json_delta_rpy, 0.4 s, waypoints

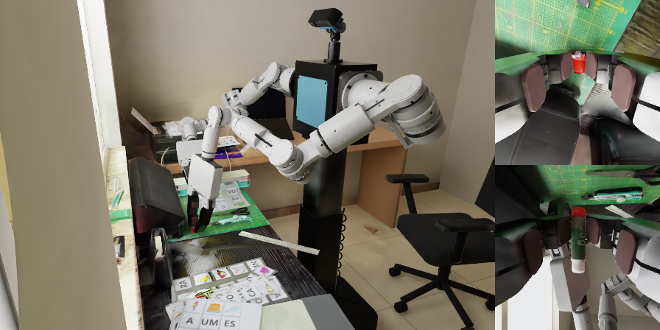R 472 -180 122, 6 90 -43, -100 7 3, 24. L 534 -36 19, 19 -4 -98, -29 95 -10, 31. Camera 752 1148 711, -32 -88 -34, -94 34 0

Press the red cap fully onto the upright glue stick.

{"right": {"grip": 0.23}, "left": {"position": {"x": 0.0, "y": 1.1, "z": -1.9}, "rotation": {"roll": 2.3, "pitch": 0.4, "yaw": -18.0}, "grip": 0.27}}
